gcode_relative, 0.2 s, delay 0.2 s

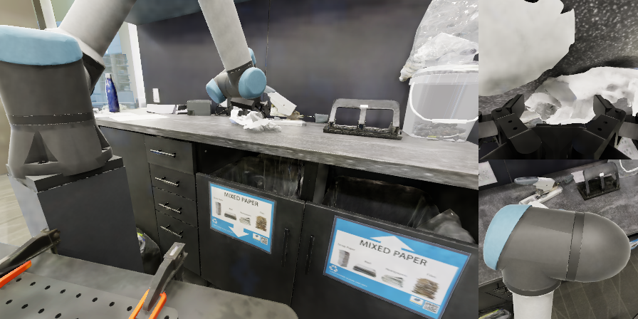R 667 -95 55, 68 12 -72, -2 99 16, 85. Camera -152 -470 150, 83 46 -32, 49 -87 2

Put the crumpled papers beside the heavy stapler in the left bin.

G91 G1 X0.0 Y0.0 Z0.0 A0.0 B0.0 C0.0 S45.0
